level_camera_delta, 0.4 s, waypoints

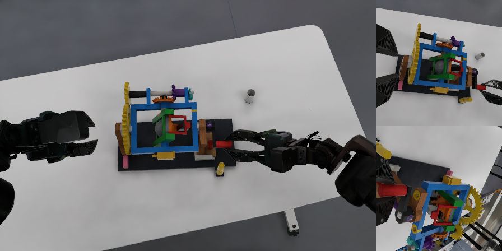R 103 956 323, -82 51 26, -4 -49 87, 19. L -210 783 290, 39 85 37, 20 31 -93, 29. Camera 1099, 0 93 37, 100 0 0

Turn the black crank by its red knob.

R500484501500500501486 L500500500500500500501
